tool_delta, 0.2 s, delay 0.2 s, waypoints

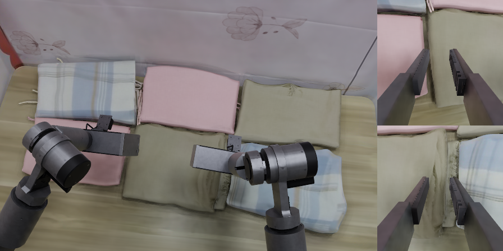R 79 854 333, -6 92 40, 98 13 -14, 23. L -150 847 373, 26 89 37, 96 -20 -20, 22. Camera 964, 0 90 44, 100 0 0

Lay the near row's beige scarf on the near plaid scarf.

R498501503500497499498 L499499507501501501499
